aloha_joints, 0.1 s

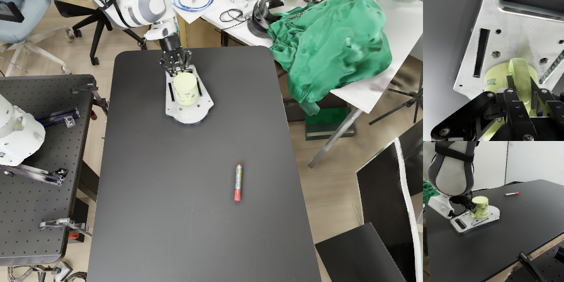R joints 55 44 -19 -110 -27 138 132, 507 266 74, 19 -49 -85, 93 36 0, 17. Camera 582 -455 927, 3 46 -89, 100 -6 0
[0.963, 0.767, -0.324, -1.918, -0.464, 2.410, 2.298, 0.20]

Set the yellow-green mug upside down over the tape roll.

[0.958, 0.771, -0.319, -1.915, -0.461, 2.410, 2.300, 0.05]
